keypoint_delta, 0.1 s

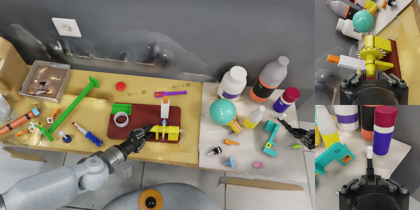R 569 974 384, -43 64 64, 83 0 55, 18. L -22 916 370, 62 40 68, -1 87 -50, 24. Camera 991, 0 89 46, 100 0 0

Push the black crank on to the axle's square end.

R498494493514489521484488501 L504502501502479510502521486
